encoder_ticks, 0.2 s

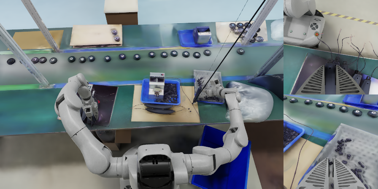R joints -26 -60 -16 -73 31 -44 41, 643 -484 75, 60 23 -76, 35 -94 -1, 10. L joints -68 36 166 -67 20 -68 -18, 409 413 95, -24 2 -97, -16 98 6, 30. Camera -95 39 1341, 49 0 -87, -4 -100 -2
1751,1362,1867,1222,2406,1549,2509,10,1275,2462,3934,1291,2275,1277,1847,30

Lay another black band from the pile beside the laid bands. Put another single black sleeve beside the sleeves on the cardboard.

1641,1315,1942,1147,2460,1533,2483,0,1243,2460,3942,1213,2111,1363,1702,20
